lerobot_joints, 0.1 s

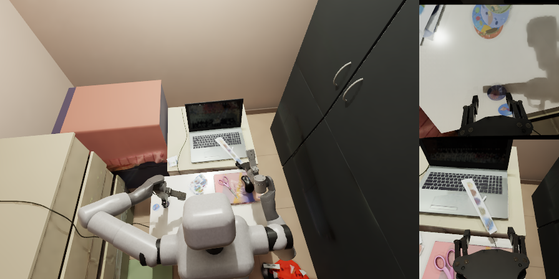R joints -7 20 -2 -126 29 61 -12, 470 -228 179, 82 11 -57, 14 -99 1, 72. L joints -92 60 124 -113 -14 38 -51, 319 259 43, 0 -1 -100, -98 19 0, 55. Camera -93 9 1322, 54 -4 -84, -10 -99 -2
{"right_j1.pos": -7.3, "right_j2.pos": 19.9, "right_j3.pos": -1.5, "right_j4.pos": -125.7, "right_j5.pos": 29.3, "right_j6.pos": 61.2, "right_j7.pos": -11.7, "right_grip.pos": 100, "left_j1.pos": -91.8, "left_j2.pos": 60.3, "left_j3.pos": 123.9, "left_j4.pos": -113.2, "left_j5.pos": -14.2, "left_j6.pos": 38.3, "left_j7.pos": -51.2, "left_grip.pos": 76}

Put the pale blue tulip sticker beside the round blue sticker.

{"right_j1.pos": -7.3, "right_j2.pos": 19.9, "right_j3.pos": -1.5, "right_j4.pos": -125.7, "right_j5.pos": 29.3, "right_j6.pos": 61.2, "right_j7.pos": -11.7, "right_grip.pos": 100, "left_j1.pos": -88.7, "left_j2.pos": 54.3, "left_j3.pos": 119.0, "left_j4.pos": -110.2, "left_j5.pos": -21.3, "left_j6.pos": 46.4, "left_j7.pos": -47.9, "left_grip.pos": 77}
